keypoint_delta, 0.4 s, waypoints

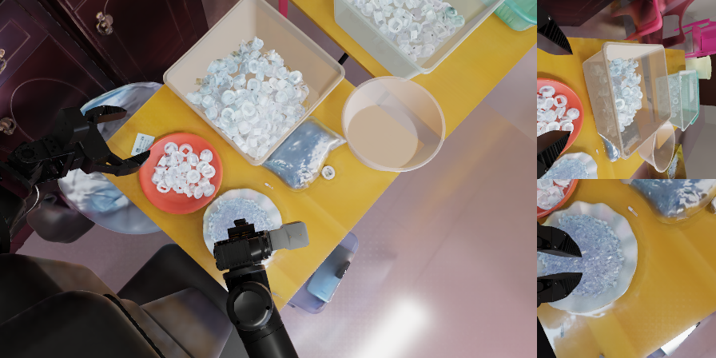R -51 1010 50, -3 98 17, 22 18 -96, 21. L -260 878 260, 68 59 43, 53 1 -85, 94. Camera 1071, 0 98 18, 100 0 0

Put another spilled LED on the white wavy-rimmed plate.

R547506391525511466491498455
